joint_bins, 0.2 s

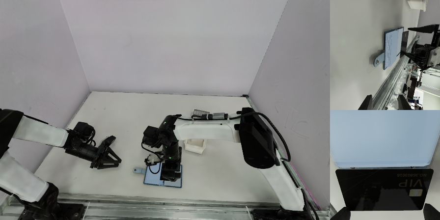R joints 67 132 107 -72 2 -18, 169 -20 44, -1 -12 -99, 100 -9 0, 84. L joints -11 86 26 -16 61 -17, 181 215 65, -6 -88 -47, -3 -47 88, 30. Camera -183 19 664, 76 0 -65, 2 -100 2

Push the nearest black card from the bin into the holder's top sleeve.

128 129 128 128 128 128 199 128 128 128 128 128 128 82
